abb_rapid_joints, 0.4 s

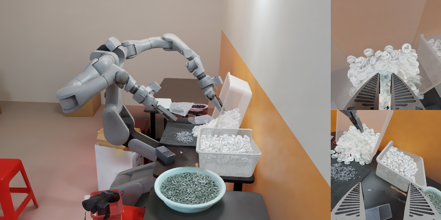R joints -137 -62 64 -168 114 -62 -55, 365 -244 215, 76 6 -65, 35 -87 33, 119. L joints -19 37 111 -100 -138 25 48, 658 46 163, 55 -15 -82, -25 -97 0, 30. Camera 492 -1764 819, -10 93 -34, 99 10 0
T_ROB_R: MoveAbsJ [-137.4,-61.8,63.8,-168.2,114.3,-62.0,-54.8], vmax, fine, tool0;
T_ROB_R: g_MoveTo 118.8;
T_ROB_L: MoveAbsJ [-18.8,37.4,111.1,-99.6,-137.6,25.0,48.4], vmax, fine, tool0;
T_ROB_L: g_MoveTo 30.1;

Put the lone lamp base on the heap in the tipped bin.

T_ROB_L: MoveAbsJ [-18.6,34.4,114.7,-95.4,-136.1,23.6,44.1], vmax, fine, tool0;
T_ROB_L: g_MoveTo 19.4;
